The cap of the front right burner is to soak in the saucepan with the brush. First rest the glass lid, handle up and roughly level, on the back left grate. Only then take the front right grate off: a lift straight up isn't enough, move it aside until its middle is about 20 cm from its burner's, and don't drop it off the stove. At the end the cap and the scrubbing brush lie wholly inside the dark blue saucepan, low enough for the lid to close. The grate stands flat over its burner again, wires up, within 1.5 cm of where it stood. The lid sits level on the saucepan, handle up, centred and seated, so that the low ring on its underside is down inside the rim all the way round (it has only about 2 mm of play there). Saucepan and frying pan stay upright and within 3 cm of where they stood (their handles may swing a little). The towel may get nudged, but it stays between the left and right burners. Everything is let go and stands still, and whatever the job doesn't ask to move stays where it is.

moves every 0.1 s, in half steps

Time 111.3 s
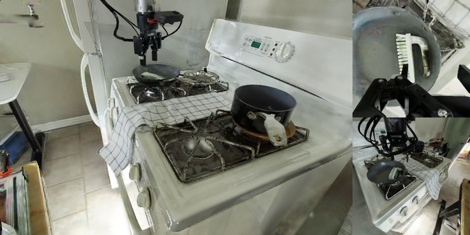C532 R473555429500600501454501411074e416464325

R506524528498490500500
R506524528498492500500
R504524528498492500500
R504526528498490500500
R506526528498490500500
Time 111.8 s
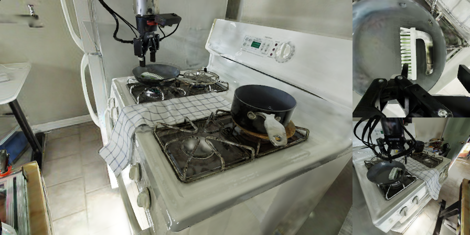C532 R471557431499600501459500409074e416465327

R509522523498494500500
R512518519
R513516515
R511514515
R511514513
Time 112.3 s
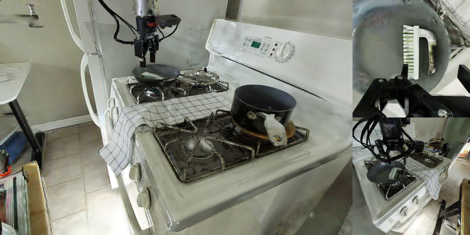C532 R471558433499600501461500408074e417466328

R510514511
R508512508
R505506505
hold
hold
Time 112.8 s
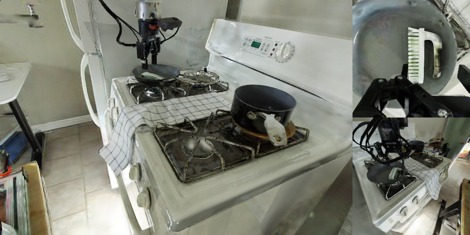C532 R473560434499600500462500408074e418468331

R499496498
R497496495
R497498495
R497498493
R497498493
R497498493
R497498493
R497498493
R500518502500498500500
R502536509
R502538511
R505548514
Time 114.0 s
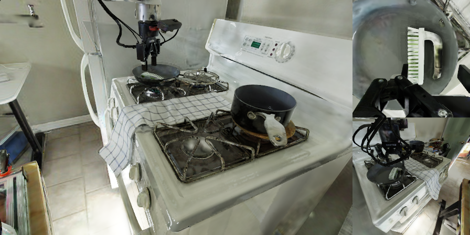C532 R473562434499600499462499408074e419468331

R507550514
R507548514502496499500
R507542512
R506532512
R506528512
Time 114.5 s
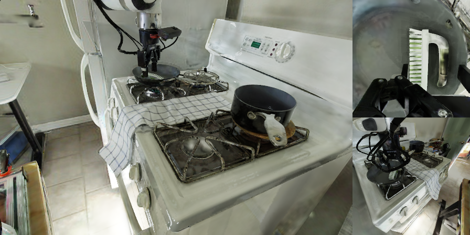C532 R473568435499600498462498407074e420470333

R506528510
R506530510
R506532510
R506528510
R504526507
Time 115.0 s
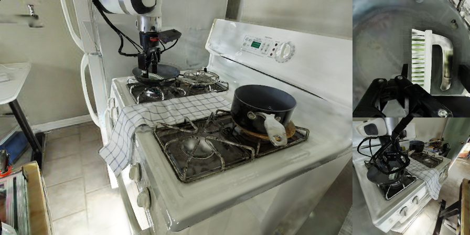C532 R473571435499600499462499407074e420470334

R505522505
R505518503
R503516503
R503516503
R503514503
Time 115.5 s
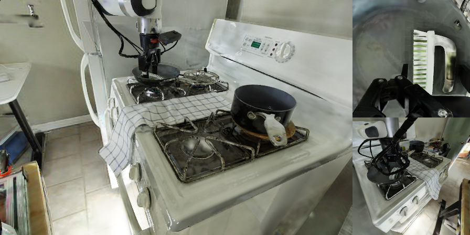C532 R473572436499600500463500407074e420471334

R501512502
R502506500
hold
hold
hold
hold
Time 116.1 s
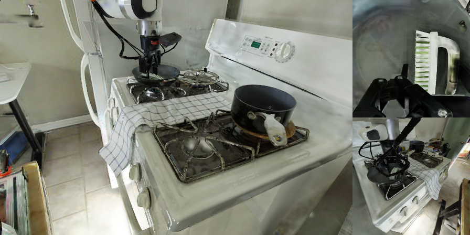C532 R474573436500600500464500407074e421471335

R500498500500500500460
R500498500500500500460
R500498500500500500460
R500496502502500500460
R500496502502500500460
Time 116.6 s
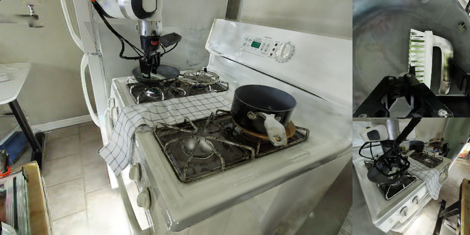C532 R474574436499600500464500407056e421471335

R500496502502500500460
R500496502502502500460
R498496501
R498496501
R498496501
R496498501
R496472499
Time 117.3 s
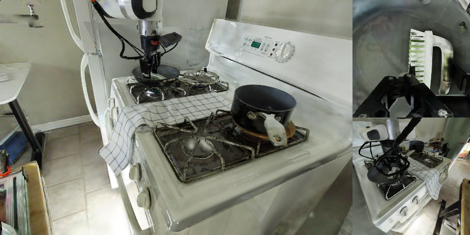C532 R474573436500600500464500407056e421471334

R496446499
R504402493500514502490
R509368486499526504490
R525352471499540506490
R540352460499548506490
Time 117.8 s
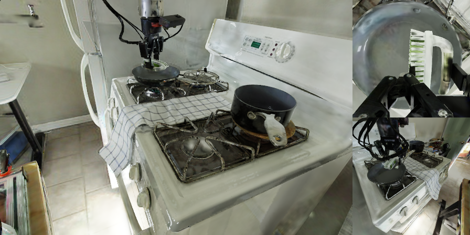C532 R476555435500600503454503411056e419468330

R555392447499548506490
R565432441497544505490
R570466438496540507490
R550488454496530507490
R549492456496530507490
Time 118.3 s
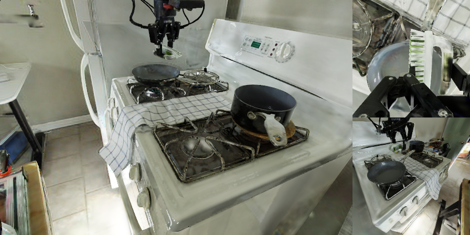C532 R489544425500600504435503424056e420465324

R552490453497530505490
R560488446497532505490
R547486456497526505490
R550484452497528505490
R553484451499530506490
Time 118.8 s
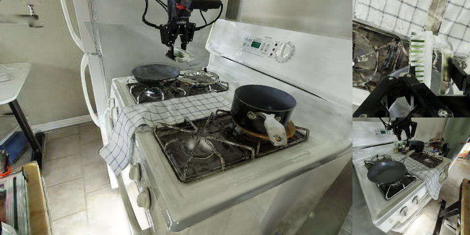C532 R500543416500600505424503435056e422465322

R560484444499532506490
R548486454499526506490
R550486452499526506490
R552486453499528506490
R559486448499532506490
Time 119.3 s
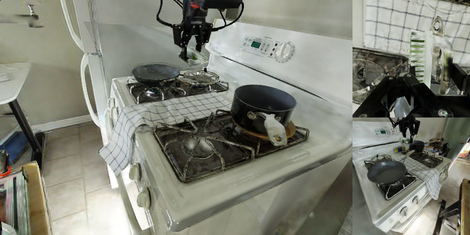C532 R512541406500600506415503447056e424465320

R549488458497526505490
R553490457497528505490
R557494458499528506490
R568498454499532506490
R558500464499526506490
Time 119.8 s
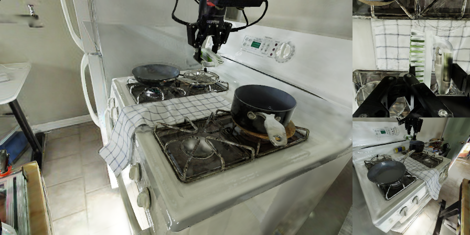C532 R523540396500600507408503461056e427466318

R561502461499526506490
R562504461498528508490
R570504457498532508490
R559502467497526505490
R564504466497526505490
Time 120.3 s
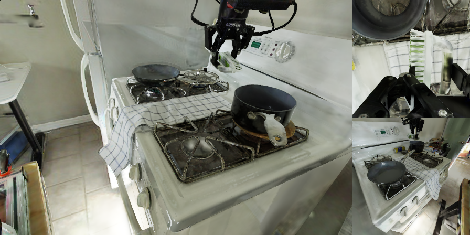C532 R534540386501600509403503476056e432468318

R564504464497528505490
R572504457499530506490
R559502467499526506490
R564502464499526506490
R566502462499528506490
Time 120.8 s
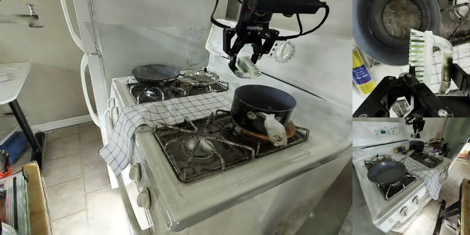C532 R546540377501600510400502490056e437471317

R571504459499530506490
R561504469497526505490
R553512473497522505490
R545516482497520503490
R541518485497518503490
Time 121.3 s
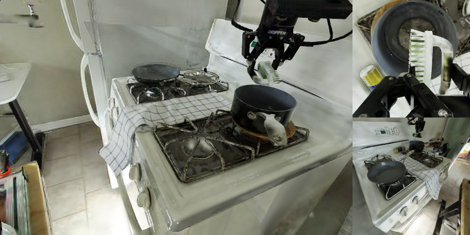C532 R556542369502599510400502504056e443475317

R536518488497516503490
R533514491497514503490
R525510498497512503490
R518514502497508503490
R511516507497506503490
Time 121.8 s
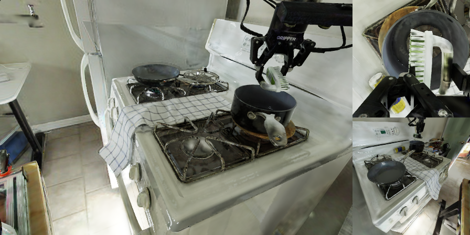C532 R560544366503599510400502509056e446477317

R506520508497504503490
R506522508497504503490
R506524508497506503490
R508520508
R508514508
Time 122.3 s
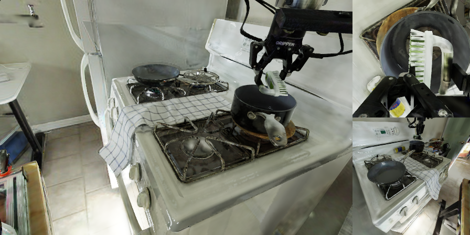C532 R560547366501600509400500510056e447478318

R508510508
R508506508
R508506510
R508504508
R504504507
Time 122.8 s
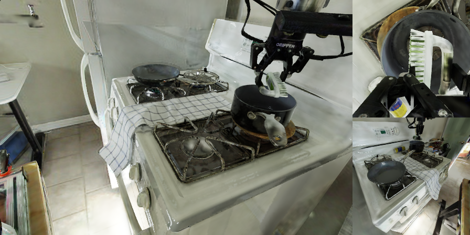C532 R561548366501600509401500512056e447479318

R501502504
hold
R496498499
R495496497
R495498497
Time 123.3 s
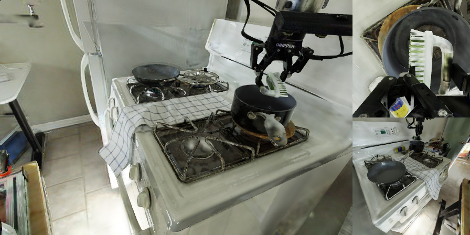C532 R562548367502600509401501512056e448480319

R497498497
hold
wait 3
R500520498
R504540499
R504566499
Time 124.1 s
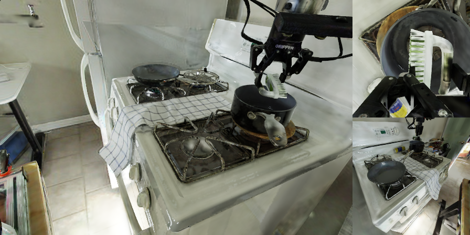C532 R561550367500600508401499512056e448481320

R506580499
R506574499
R506566501
R503552503503496495490
R501542504505496495490
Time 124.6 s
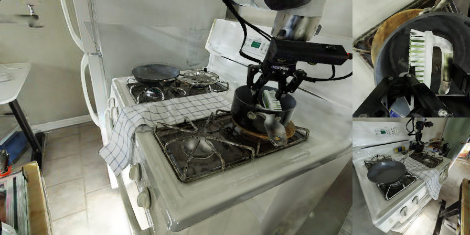C532 R562562366499600507401498514056e450483321

R499536504505496495490
R499532506503494495490
R499524506503494495490
R499522506503494495490
R499522506503494495490
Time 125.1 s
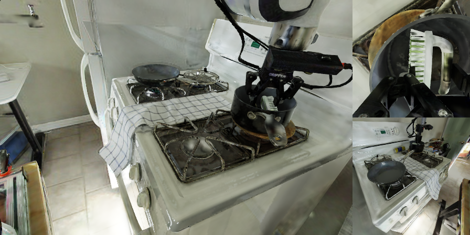C532 R562566366500600508401499515056e450483321

R499524506503494497490
R499526506503492497490
R500522508503492495490
R502516509503494495490
R501512506503494495490
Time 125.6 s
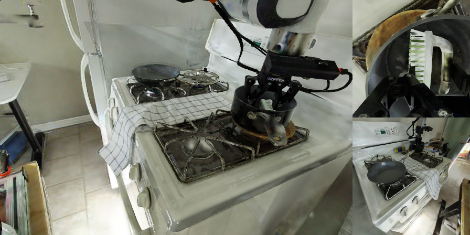C532 R562568366499600508401498514056e450483321

R501508506503494495490
R501506506503494495490
R501506506503494497490
R497506503503494497490
R496502501
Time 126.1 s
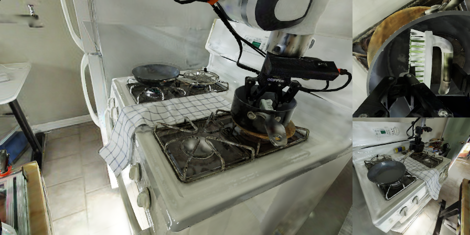C532 R563569367502600508401500512056e450483321

R494502499
R492502498
R492502498
R492502498
R495502497
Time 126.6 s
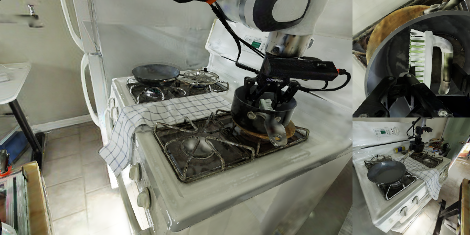C532 R562569367502600509401501511056e449482320

R497502497
hold
hold
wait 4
R500502498500500502518
R500502498500500502518
